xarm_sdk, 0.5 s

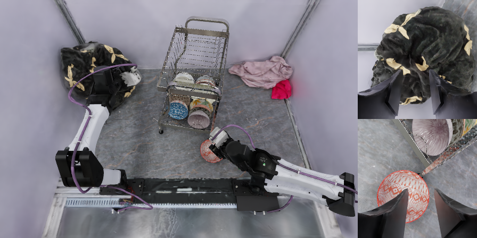R 170 -128 148, 74 50 -46, 66 -69 31, 39. L 438 331 281, 92 -5 -40, -39 -39 -84, 40. Camera -168 16 955, 49 3 -87, 1 -100 -3
right.set_servo_cartesian([169.7, -128.0, 148.2, 146.1, -56.7, 73.0])
right.set_gripper_position(378)
left.set_servo_cartesian([438.5, 330.8, 281.2, -115.4, -21.9, -83.2])
left.set_gripper_position(385)

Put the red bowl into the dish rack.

right.set_servo_cartesian([164.9, -177.1, 99.2, 200.8, -43.1, 6.3])
right.set_gripper_position(380)
left.set_servo_cartesian([438.4, 330.7, 281.3, -115.4, -21.9, -83.2])
left.set_gripper_position(386)
